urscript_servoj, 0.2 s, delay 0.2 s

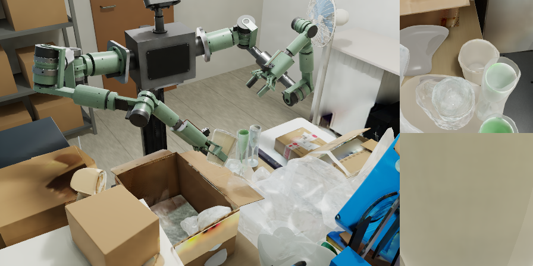R joints 13 54 -10 -78 120 39 -57, 603 -73 372, 28 63 -72, 90 9 43, 72. L joints 26 70 -94 -113 -98 115 3, 364 227 444, -5 -76 -65, -100 6 0, 73. Camera 1492 -620 1188, -73 39 -56, 47 88 0
servoj([0.2275, 0.9414, -0.1668, -1.3531, 2.0913, 0.6864, -0.9965]) # right
rq_move(11) # right
servoj([0.4536, 1.2144, -1.6449, -1.9685, -1.7164, 2.0123, 0.0585]) # left
rq_move(9) # left

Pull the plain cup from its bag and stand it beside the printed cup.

rq_move(143) # right
servoj([0.4079, 1.2365, -1.5725, -1.9417, -1.6836, 1.9967, 0.0784]) # left
rq_move(0) # left
